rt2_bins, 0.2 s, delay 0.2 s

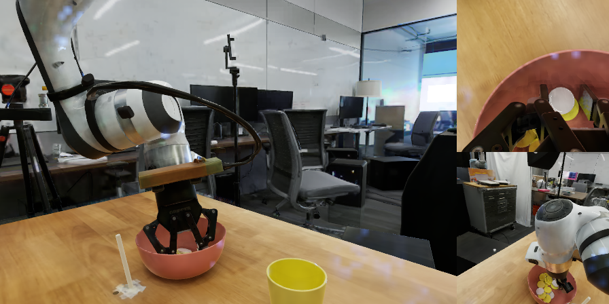R 524 64 20, -2 -37 -93, -91 39 -13, 40. Camera 270 -352 296, 63 76 -14, 77 -64 -2

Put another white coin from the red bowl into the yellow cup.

0 128 128 128 128 129 128 255
